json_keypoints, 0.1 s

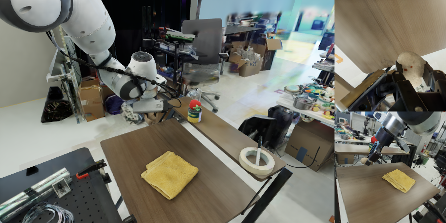R 632 281 148, 21 30 -93, -88 47 -5, 33. Camera 286 -435 649, 44 73 -52, 85 -52 0
{"arm": {"points": [606.0, 245.3, 259.4, 654.8, 269.0, 149.2, 608.4, 294.0, 146.6]}}

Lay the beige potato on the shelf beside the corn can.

{"arm": {"points": [666.7, 263.5, 272.0, 704.9, 290.0, 160.9, 689.9, 303.3, 160.8]}}
